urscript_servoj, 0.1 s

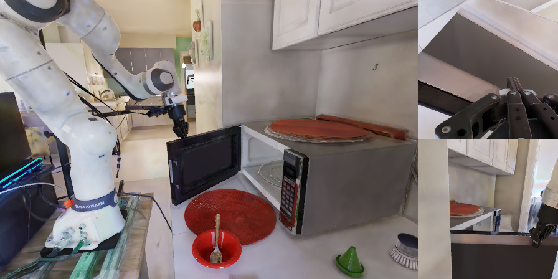R joints 40 -27 6 -156 -16 132 80, 302 240 269, 21 -12 -97, 40 92 -3, 0. Camera 276 -637 526, 15 95 -27, 99 -16 -2
servoj([0.6933, -0.4730, 0.0978, -2.7264, -0.2804, 2.3017, 1.4032])
rq_move(255)

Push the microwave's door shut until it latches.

servoj([0.6316, -0.5045, 0.0060, -2.7688, -0.3386, 2.3692, 1.2833])
rq_move(254)
